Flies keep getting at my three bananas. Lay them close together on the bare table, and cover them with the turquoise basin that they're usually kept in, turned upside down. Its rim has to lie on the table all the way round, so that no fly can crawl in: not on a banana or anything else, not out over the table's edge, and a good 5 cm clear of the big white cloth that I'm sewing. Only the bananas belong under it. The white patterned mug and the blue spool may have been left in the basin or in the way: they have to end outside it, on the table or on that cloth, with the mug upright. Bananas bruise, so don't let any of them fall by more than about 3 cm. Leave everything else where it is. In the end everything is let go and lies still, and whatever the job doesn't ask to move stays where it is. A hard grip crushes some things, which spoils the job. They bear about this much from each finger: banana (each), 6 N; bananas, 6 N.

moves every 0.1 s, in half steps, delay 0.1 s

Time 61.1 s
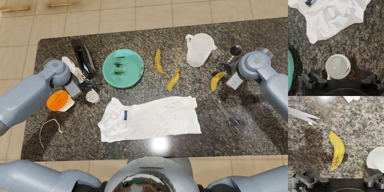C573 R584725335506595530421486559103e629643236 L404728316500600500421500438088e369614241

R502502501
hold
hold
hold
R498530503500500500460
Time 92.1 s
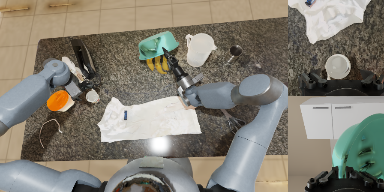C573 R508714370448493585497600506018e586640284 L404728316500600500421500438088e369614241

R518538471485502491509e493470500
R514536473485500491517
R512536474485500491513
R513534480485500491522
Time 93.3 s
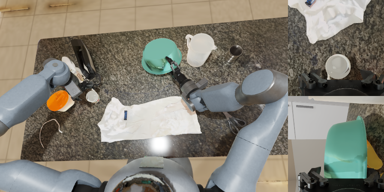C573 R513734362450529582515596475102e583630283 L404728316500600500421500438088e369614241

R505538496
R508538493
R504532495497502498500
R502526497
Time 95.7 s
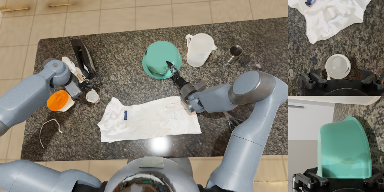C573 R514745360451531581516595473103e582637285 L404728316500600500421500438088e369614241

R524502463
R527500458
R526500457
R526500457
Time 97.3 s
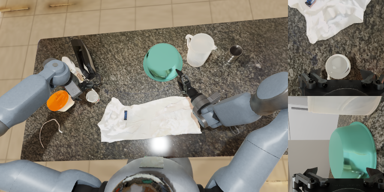C573 R525731341451531582516595473103e590621277 L404728316500600500421500438088e369614241

hold
hold
hold
hold
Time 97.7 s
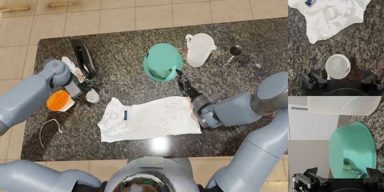C573 R525731341451531582516595473103e590621277 L404728316500600500421500438088e369614241

hold
hold
hold
hold
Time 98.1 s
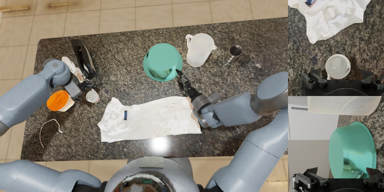C573 R525731341451531582516595473103e590621277 L404728316500600500421500438088e369614241

done
